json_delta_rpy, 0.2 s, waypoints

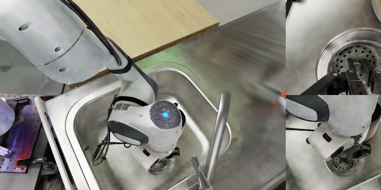R 591 -94 -167, 0 0 -100, 100 5 0, 17. Camera 550 -322 610, -2 53 -85, 100 5 0

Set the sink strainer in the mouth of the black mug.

{"arm": {"position": {"x": 0.7, "y": 0.6, "z": 26.7}, "grip": 0.00}}
